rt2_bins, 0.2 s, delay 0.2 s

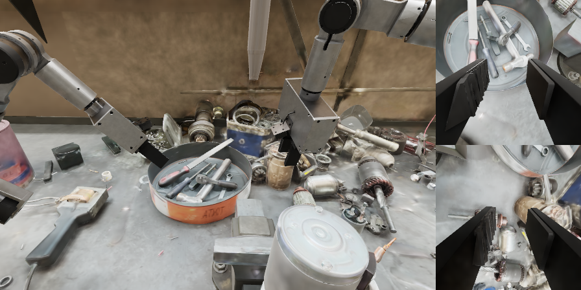R 633 -175 175, 27 -1 -96, 96 9 27, 34. L 632 143 170, 24 -52 -82, -82 -56 12, 42. Base. Camera 207 4 441, 87 -2 -49, -2 -100 1

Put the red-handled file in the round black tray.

0 128 128 128 128 128 128 141 109 132 129 128 128 127 112 128 128 128
